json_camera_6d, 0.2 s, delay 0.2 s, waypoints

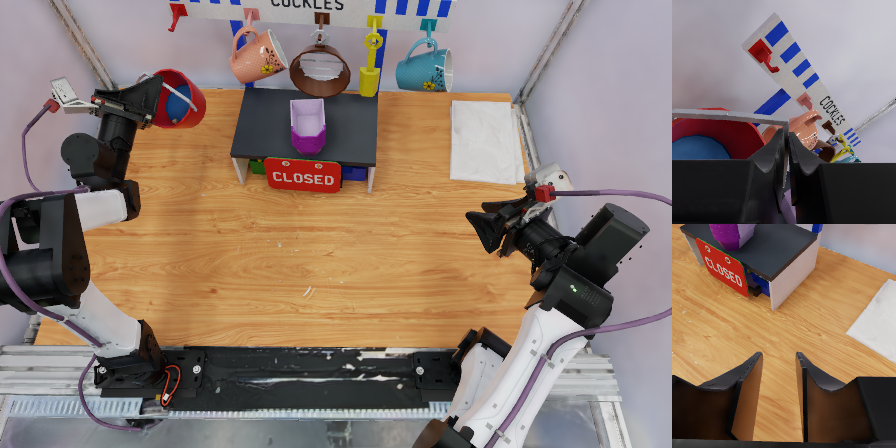R 241 -23 683, -53 -64 55, 84 -47 25, 29. L -340 -266 760, 20 -98 8, 51 4 -86, 5. Camera 855, 2 -46 -89
{"right": {"position": [0.241, -0.023, 0.683], "rotation": [-0.099, -0.599, -0.794, 0.843, -0.474, 0.253], "gripper": 0.029}, "left": {"position": [-0.340, -0.266, 0.760], "rotation": [-0.834, -0.211, -0.510, 0.515, 0.037, -0.857], "gripper": 0.005}}

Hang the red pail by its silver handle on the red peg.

{"right": {"position": [0.241, -0.022, 0.683], "rotation": [-0.101, -0.604, -0.790, 0.846, -0.471, 0.252], "gripper": 0.030}, "left": {"position": [-0.332, -0.303, 0.754], "rotation": [-0.765, -0.128, -0.632, 0.644, -0.166, -0.746], "gripper": 0.000}}
